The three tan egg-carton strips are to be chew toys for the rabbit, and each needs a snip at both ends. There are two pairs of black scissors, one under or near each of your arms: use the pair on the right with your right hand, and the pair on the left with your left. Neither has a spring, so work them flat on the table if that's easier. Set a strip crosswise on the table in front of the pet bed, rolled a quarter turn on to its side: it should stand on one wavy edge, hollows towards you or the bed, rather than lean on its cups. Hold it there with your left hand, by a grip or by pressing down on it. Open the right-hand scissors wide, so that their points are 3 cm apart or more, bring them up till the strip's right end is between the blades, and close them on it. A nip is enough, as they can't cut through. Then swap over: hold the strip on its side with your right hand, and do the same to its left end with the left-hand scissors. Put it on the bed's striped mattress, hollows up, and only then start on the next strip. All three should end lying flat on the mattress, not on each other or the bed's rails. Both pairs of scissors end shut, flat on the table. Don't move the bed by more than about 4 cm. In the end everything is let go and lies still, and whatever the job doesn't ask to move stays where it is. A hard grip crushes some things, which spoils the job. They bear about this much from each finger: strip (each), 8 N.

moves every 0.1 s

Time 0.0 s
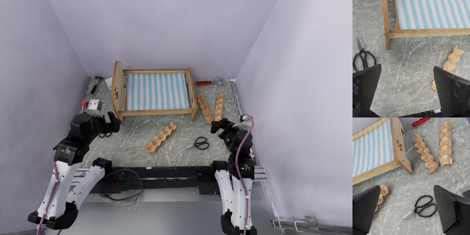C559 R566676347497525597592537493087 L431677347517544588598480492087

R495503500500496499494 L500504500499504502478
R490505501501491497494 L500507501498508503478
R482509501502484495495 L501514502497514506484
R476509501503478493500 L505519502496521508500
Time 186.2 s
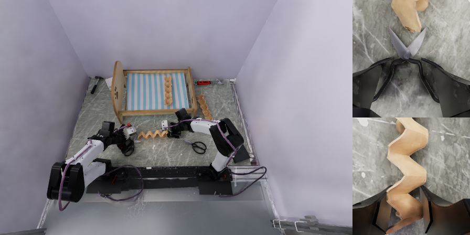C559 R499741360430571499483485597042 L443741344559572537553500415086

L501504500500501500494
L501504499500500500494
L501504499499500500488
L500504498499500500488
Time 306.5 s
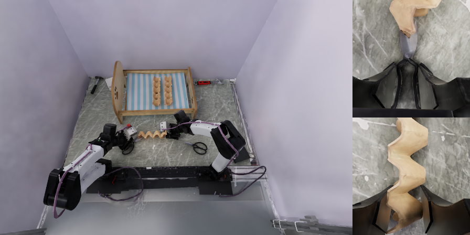C559 R498740359431573504487483598043 L445741343557569544561501421035

L497503497499500502494
L497503497499500502494
L497503498499500502504
L497503498
L497503498
L497503498
L497503498
L498503498
L498503498
L498502498
L497503498
L497503498
L497503498
L498502498
L498499498499500502514
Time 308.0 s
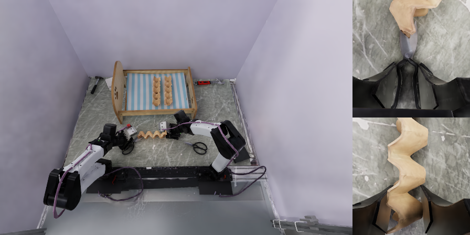C559 R498740359431573504487483598043 L445741343557569544561501421036

L497495498
L497495498499500501496
L500496497498500500488
L502496499499500499513
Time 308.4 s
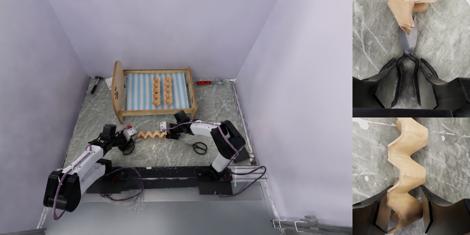C559 R498740359431573504487483598043 L444741342555571544560502420035

L502495502500500499521
L502496502499500498515
L504496500
L504496500
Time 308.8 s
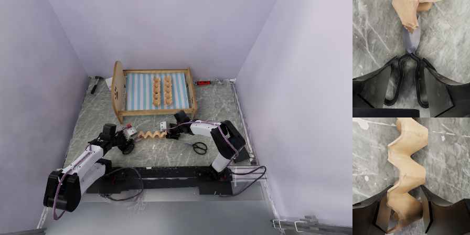C559 R498740358431573504487483598043 L443741343554572545561504421055

L505496499
R501497500 L501497497499501497500
R503493501 L498497496500502497500
R508492505 L495498495500502498500
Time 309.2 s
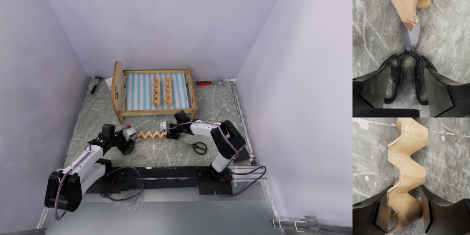C559 R499741358432573503487483598043 L442741342554572543561501421055

R512492507 L495498496501503498500
R512491507 L496498497502503499500
R512490509 L497498498502503499500
R510489508 L497499498
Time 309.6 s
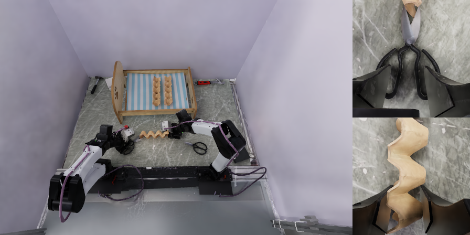C559 R502741359432573502486484598043 L441741341556572542559501420056

R510488509 L498499498
R510488509 L497499499
R510487510 L497499499
R509487510 L497499499
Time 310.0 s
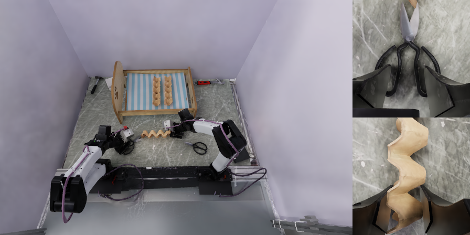C559 R504741360431573501486485598043 L440741340556571541558501419056

R507487509 L498499500
R504487508
R502487507 L500499502
R501487507 L500499502
